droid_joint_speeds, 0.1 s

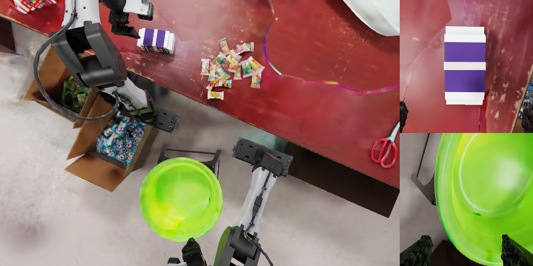R joints 170 149 119 -72 15 43, -424 -110 -37, 24 22 -94, 74 59 33, 58. L joints 32 97 83 -83 18 110, 260 326 159, 5 -34 -94, -98 -21 2, 94. Camera -13 -4 865, 2 3 -100, 36 -93 -2

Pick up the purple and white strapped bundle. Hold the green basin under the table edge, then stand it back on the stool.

[0.00, -0.07, -0.10, 0.07, -0.01, -0.01, 0.39, 0.00, 0.00, 0.00, 0.00, 0.00, 0.00, 0.00]
